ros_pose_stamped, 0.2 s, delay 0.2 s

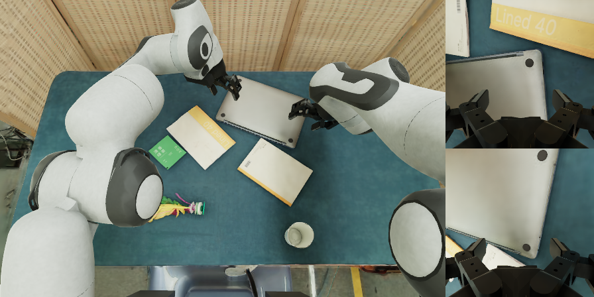R 613 -264 90, 9 37 -93, -22 -90 -38, 85. L 714 -11 88, -19 -33 -93, 46 80 -38, 85. Camera 211 0 851, 37 0 -93, 1 -100 1
right_pose: {position: {x: 0.6129, y: -0.2637, z: 0.0897}, orientation: {x: -0.974, y: 0.120, z: -0.025, w: 0.191}}
right_gripper: {position: 0.0849}
left_pose: {position: {x: 0.7145, y: -0.0112, z: 0.0882}, orientation: {x: -0.254, y: -0.948, z: 0.186, w: 0.049}}
left_gripper: {position: 0.0849}

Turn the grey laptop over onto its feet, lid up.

right_pose: {position: {x: 0.6110, y: -0.2606, z: 0.0604}, orientation: {x: -0.974, y: 0.120, z: -0.025, w: 0.190}}
left_pose: {position: {x: 0.7132, y: -0.0068, z: 0.0588}, orientation: {x: -0.253, y: -0.948, z: 0.184, w: 0.050}}
